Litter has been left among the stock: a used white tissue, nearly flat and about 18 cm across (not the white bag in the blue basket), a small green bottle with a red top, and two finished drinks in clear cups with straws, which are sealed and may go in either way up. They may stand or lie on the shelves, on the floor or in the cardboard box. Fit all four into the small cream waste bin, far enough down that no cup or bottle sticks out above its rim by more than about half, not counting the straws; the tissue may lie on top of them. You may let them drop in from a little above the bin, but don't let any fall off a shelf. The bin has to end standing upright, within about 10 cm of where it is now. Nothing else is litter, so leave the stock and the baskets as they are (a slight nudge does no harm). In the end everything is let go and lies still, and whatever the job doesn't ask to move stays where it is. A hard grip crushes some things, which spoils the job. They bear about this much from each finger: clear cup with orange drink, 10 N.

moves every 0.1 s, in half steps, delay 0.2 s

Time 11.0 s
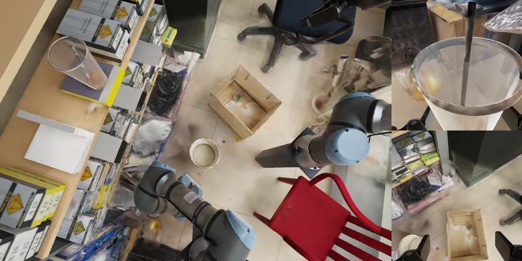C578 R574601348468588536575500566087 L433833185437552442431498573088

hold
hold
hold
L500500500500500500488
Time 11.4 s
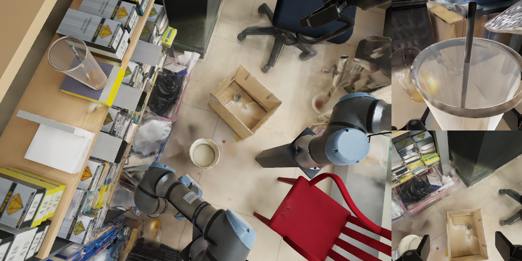C578 R574601348468588536575500566087 L433833185437551442431498573088

L500500500500500500488
L500500500500500500488
hold
hold
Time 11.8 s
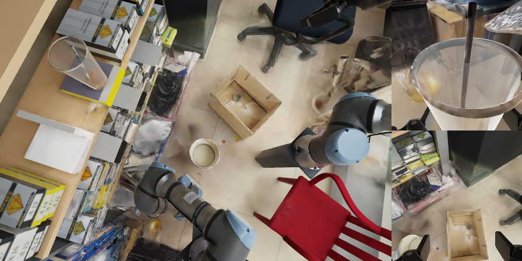C578 R574601348468588536575500566087 L433833185437551442431498573084

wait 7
L509486503504500496500
L516470506507500493500
L539450514512500487500
L558434526516500482500
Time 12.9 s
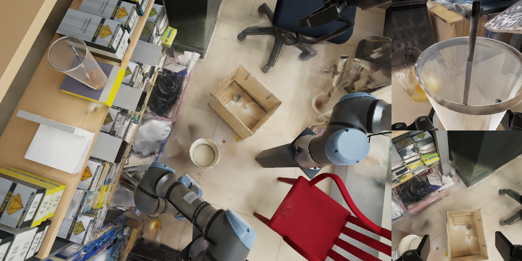C578 R574601348468588536575500566087 L433833185437552442431498573076

L566434529516500482500
L569440529515500484500
L552456521511500488500
L533472514507500493500
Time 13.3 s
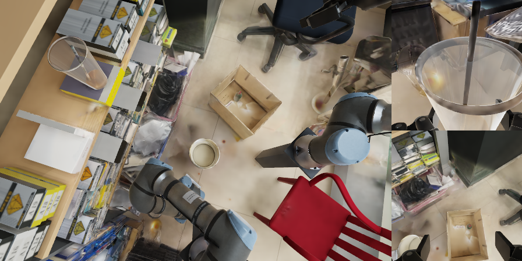C578 R574601348468588536575500566087 L440825188441560446431498572076

L517482508
L507490504
L503494503
L500496503
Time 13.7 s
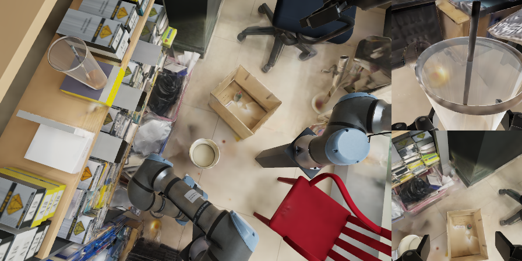C578 R574601348468588536575500566087 L445822189443564447431499572076

L499498501
hold
hold
hold
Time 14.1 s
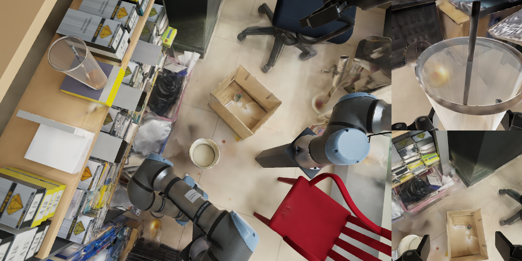C578 R574601348468588536575500566087 L445822190443564448431499572076

L513496507500502497500
L529490513500504494500
L565480527497506486500
L596470537495510479500
L635458551493514472500
L664448562492518465500
L685440571491518462500
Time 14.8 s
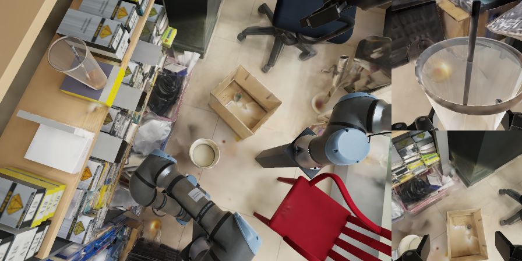C578 R574601348468588536575500566087 L453819193446567449434503575076

L698434575491518459500
L704428577490516461500
L707424580489512462500
L706420584487508464500
